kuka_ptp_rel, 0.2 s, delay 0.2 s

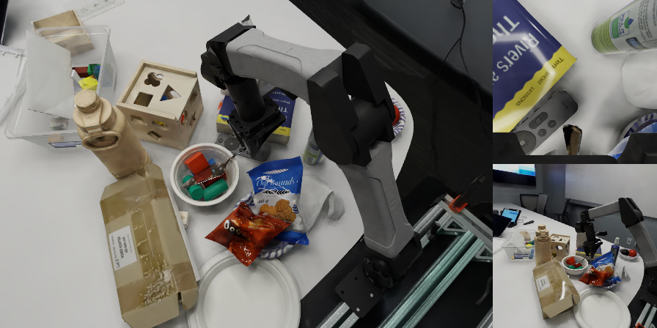R joints 3 129 107 -85 8 101, 371 37 72, -28 -14 -95, -95 14 26, 40. Camera 102 268 701, 34 -29 -89, -64 -77 0

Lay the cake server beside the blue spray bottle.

GRIP(39.9)
